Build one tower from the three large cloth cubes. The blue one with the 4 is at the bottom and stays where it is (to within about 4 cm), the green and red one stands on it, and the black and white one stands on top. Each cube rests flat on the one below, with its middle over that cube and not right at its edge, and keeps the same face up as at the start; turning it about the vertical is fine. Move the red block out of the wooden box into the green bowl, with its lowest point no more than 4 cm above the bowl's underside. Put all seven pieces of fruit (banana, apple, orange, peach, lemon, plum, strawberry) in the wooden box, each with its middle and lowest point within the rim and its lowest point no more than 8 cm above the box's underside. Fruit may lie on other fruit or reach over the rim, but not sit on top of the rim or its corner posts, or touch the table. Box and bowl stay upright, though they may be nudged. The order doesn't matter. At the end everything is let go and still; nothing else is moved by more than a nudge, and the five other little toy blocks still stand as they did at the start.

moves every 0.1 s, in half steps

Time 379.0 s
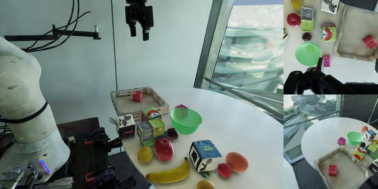C528 R497514392509599511448496585088e386455325

R501520522500504500488
R504542544499508502488
R505580573497516505491
R505612598496524507500
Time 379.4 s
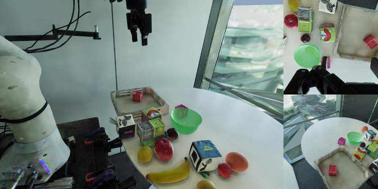C528 R497518395509599509450497587076e388454327

R504636612496534509500
R504648618495540514500
R504652620495548515500
R504650622496552517500
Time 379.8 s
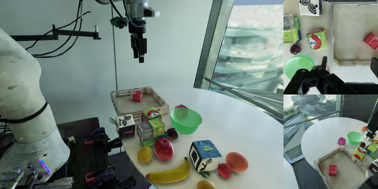C528 R496542413505600503470499595076e401451337

R508648621498554519500
R511646623498556519500
R516644626501556520500
R520644627501556520500
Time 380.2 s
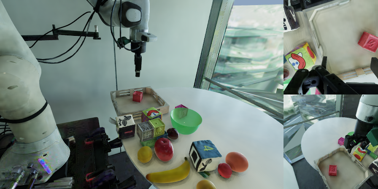C528 R495565429496600501497499600076e420451349

R522646626500552518500
R522648628500550518500
R519642625499542515500
R517638621499536513500
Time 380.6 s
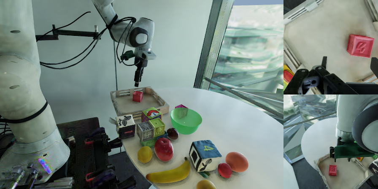C528 R496586445487599504521499598076e440458362

R516610595500528508500
R519584570499520506500
R522548540500512502500
R522520522500506498500
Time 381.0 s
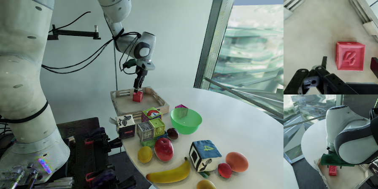C528 R496600454483598505530500595076e451466370

R520502514
R516494508
R512494507
R512496505
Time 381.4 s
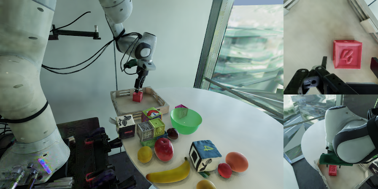C528 R497600455483598505531500595076e452467371

R509496504
R505498503
hold
hold
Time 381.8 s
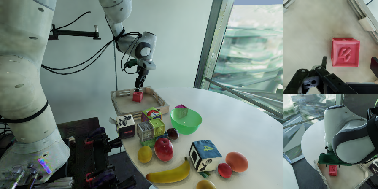C528 R498599456485599505531500595076e452467371

hold
hold
R496526507
R491550514
R489564515
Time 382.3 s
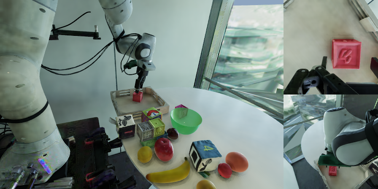C528 R497602456485599504531500595076e453468372

R489572515
R493562512
R496550509
R500528500
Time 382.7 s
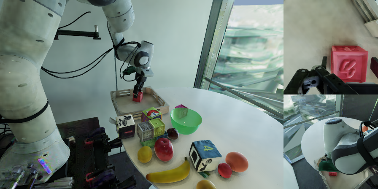C528 R495611457484599504530501595076e456472376

R502510491
R504498491502502500460
R503494493502502500460
R501494496502502500460
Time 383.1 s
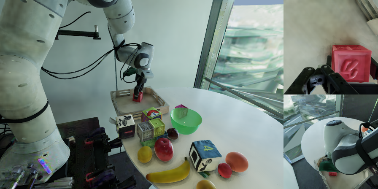C528 R496613456484599504531501595058e457473376

R499494496502502500460
R499494496502502500460
R497496497502500500460
R497496497502500500460
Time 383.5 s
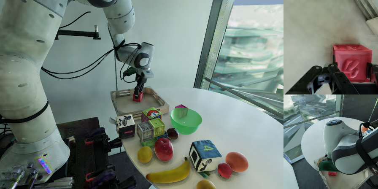C528 R496613456485599504531501595045e456473376

R497496495502500500460
R497496495
R497496495
R497496495
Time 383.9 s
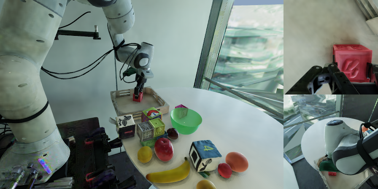C528 R496613456485599505531500595045e456473376

R497496497
R503474487
R509452479
R540434451
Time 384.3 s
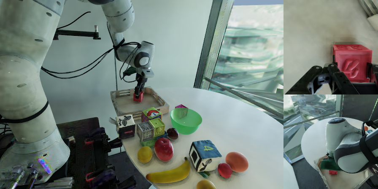C528 R498610454486599505532500595045e455471373

R564422423
R586420393498498500490
R596424376
R597426370497498497490
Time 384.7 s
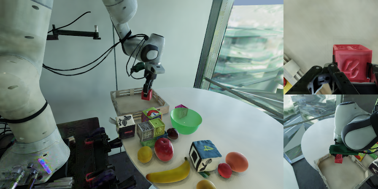C528 R510600442488599505533499594045e453466366

R593426371497498497490
R589422374497496497490
R588420378495496497490
R590422378495496495490
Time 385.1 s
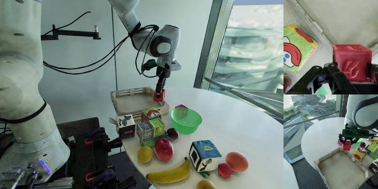C528 R528588419493600504533499594045e450460357

R594424379495496495490
R602438377495496495490
R609450378495494495490
R608488386495494495490
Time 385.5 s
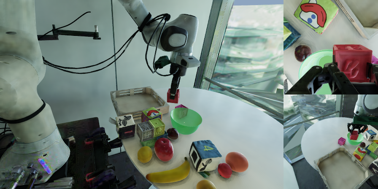C528 R543579399497600503534498594045e448458352

R605522397493494497490
R587580424493494497490
R577626451493494497490
R560644477496492499490
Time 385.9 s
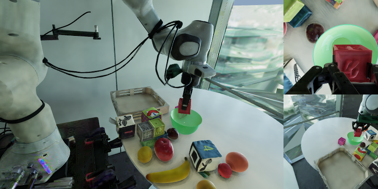C528 R552587386500600502535499594045e455462350

R548642493496492499490
R539612501498492499490
R536584504498494499490
R524560507498494499490
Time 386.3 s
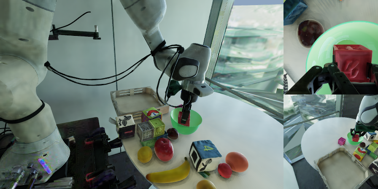C528 R554604385499600502534499594045e464468352

R516546506496494499490
R514532505496494499490
R515522505496494499490
R516514506496494499490
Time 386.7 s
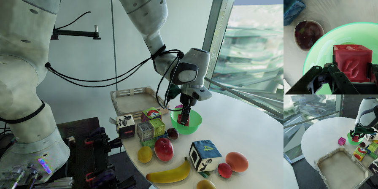C528 R554608385499600502534499594045e466470352

R518512506497494497490
R518510506497494497490
R516512506496494499490
R514512505
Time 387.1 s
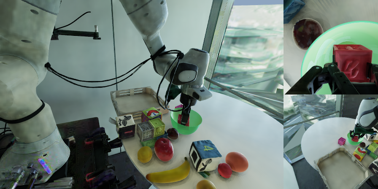C528 R555608385500600501532499595045e466470353

R513510503
R510506500
R506502499
hold
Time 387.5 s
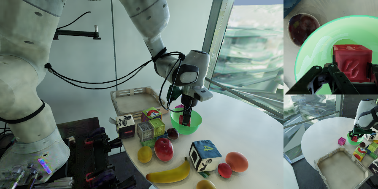C528 R557610386500600500531500595045e468472354

R498496499
R493494497
R494496499
R494496499
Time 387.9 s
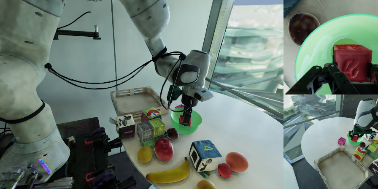C528 R557610386500600500531500595045e468472354

R496496499
R496496499
R498496499
R498496499
R498496499502502500524
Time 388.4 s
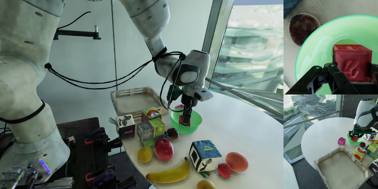C528 R556610386499600500531501595045e468472354

R498496499502502500524
R498496499502502500524
R496498499502502500517
R496500499500502500508
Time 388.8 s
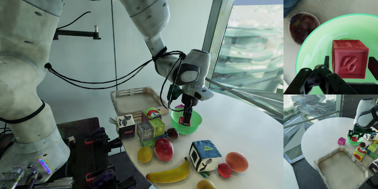C528 R557609386500600500531500595069e468472354

R494502499
R494502499
R494502499
hold
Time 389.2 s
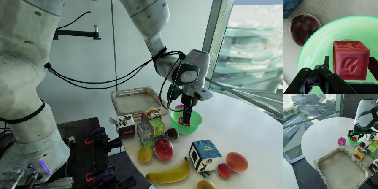C528 R556609386499600500531501595069e468472354

hold
hold
hold
R500474498
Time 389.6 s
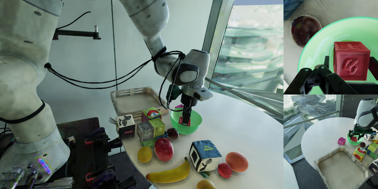C528 R556609385499600499532501595069e467471353

R497448495
R509410477
R519380460
R546386425502496501500
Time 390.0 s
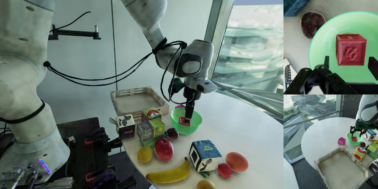C528 R558597382501600499533501594069e463467351

R572404397502494501500
R596450368502492501519
R613490352503490503519
R619528350503490503515
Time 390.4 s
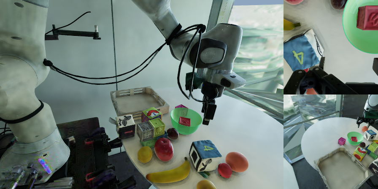C528 R569586361502600498532501595085e462466345

R624552357503490505506
R621562370503490505500
R618562381503490505500
R601552414505490503500
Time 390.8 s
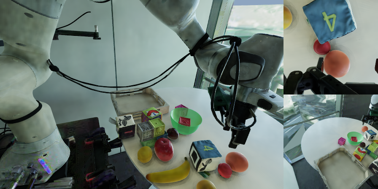C528 R582591339501600498530502595088e472474339

R585542441505492503500
R559530473504492501500
R540520495504494501500
R528514504504494501500
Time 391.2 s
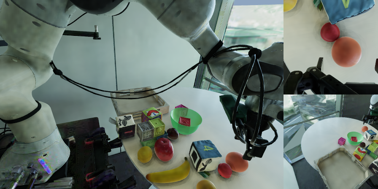C528 R589594333501600498529501596088e478481337

R520512506503494503500
R516512506503494503500
R515514505503494503500
R515514505
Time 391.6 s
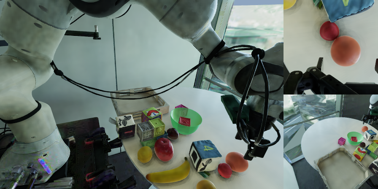C528 R590595333500600499527501596088e479482337

R513510503
R509504502
hold
R500496500
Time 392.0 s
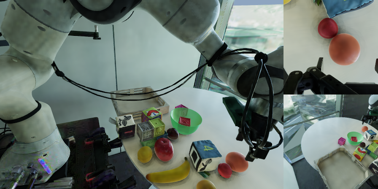C528 R592596334499600500526501597088e481484337

R496496501
R496496501
R494498499
R494498499
R496498499
R496498499
R496498499
R496498499
R501522498
R508546498
R510574498
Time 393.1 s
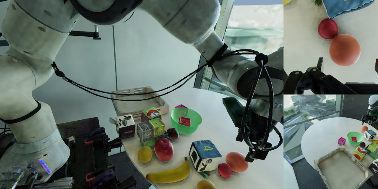C528 R591598334498600500526501597088e481485337

R512594499
R518592500
R520580499
R522562499501500494500
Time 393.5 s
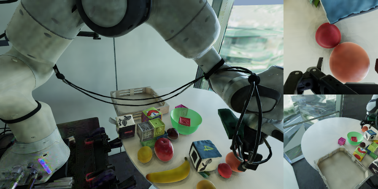C528 R590610333497600500526501597088e484490337

R525548500501500494500
R518528500501500494500
R512514499501500494500
R512508499501500494460
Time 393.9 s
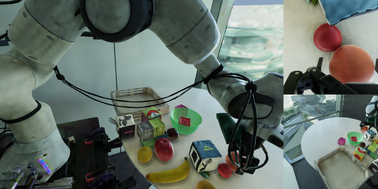C528 R590614333497600500526501596088e485492337

R512506499501500494460
R510506500499500494460
R511506502499500494460
R508508500499500494460
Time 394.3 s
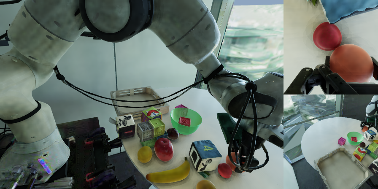C528 R590613333498600500527500596067e485492336

R508508500499500494460
R506508501499500496460
R504508501
R504508501
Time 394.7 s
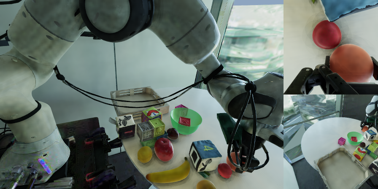C528 R591613333499600500527500596067e485492336

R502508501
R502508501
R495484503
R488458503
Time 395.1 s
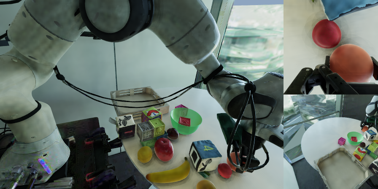C528 R592613333500600500527500596067e485491337

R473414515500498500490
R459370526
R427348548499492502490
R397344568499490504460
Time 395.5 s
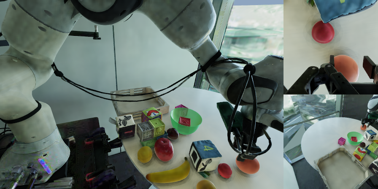C528 R590600337503600501525499597049e479483338

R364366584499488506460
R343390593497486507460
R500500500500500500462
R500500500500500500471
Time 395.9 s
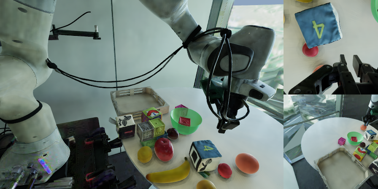C528 R577586349502600502518498598014e467469341

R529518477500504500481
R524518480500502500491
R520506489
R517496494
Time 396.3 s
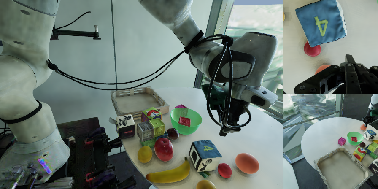C528 R579590347503600502520498598000e469471341

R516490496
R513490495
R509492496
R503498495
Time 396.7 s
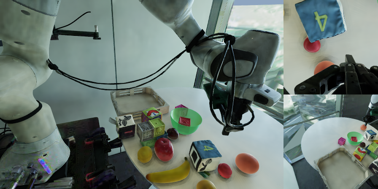C528 R581588347504600502520497598000e469471341

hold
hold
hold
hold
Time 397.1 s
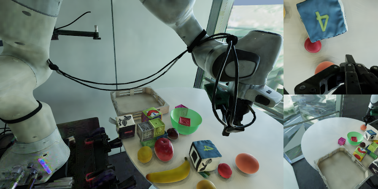C528 R581589346503600502519498598000e470472340

hold
hold
R524506482499500502540
R548514462499498502540
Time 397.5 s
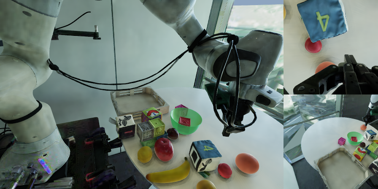C528 R581589346502600501519498598008e471473340

R588528436499494502540
R614542419497490505540
R610546428499492504540
R600546445499494502540
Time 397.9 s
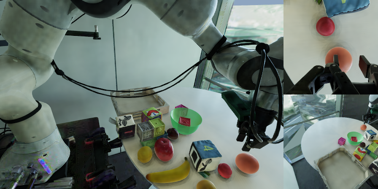C528 R593592335500600500515500599045e480483338

R571534471498496500540
R545518489500498500538
R526504498500500500529
R516496498500500500519
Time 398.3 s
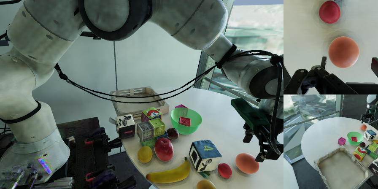C528 R599596333499600500514500599082e485492337

R510494498500500498510
R508498498
R504500499
R501502498
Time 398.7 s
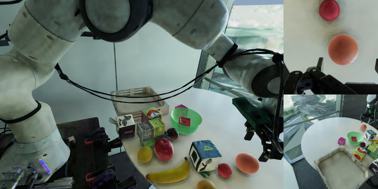C528 R600595333499600500514500599088e485492337

hold
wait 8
R508526498
R515550494
R513576495
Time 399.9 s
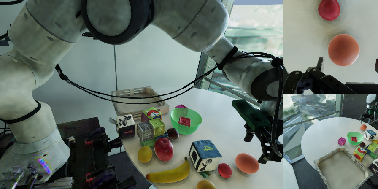C528 R601599333500600501514499599088e486494336

R513592495
R509584496
R510570498
R510550498
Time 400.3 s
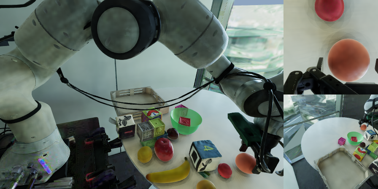C528 R601612332499600500514500599088e489500336

R510536498
R501518498
R496506499
R494498499498500500460
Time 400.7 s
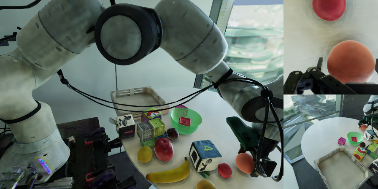C528 R601615332500600500514500599086e490502336

R494498499498500500460
R492498500498500500460
R492498500498500500460
R492498500498500500460
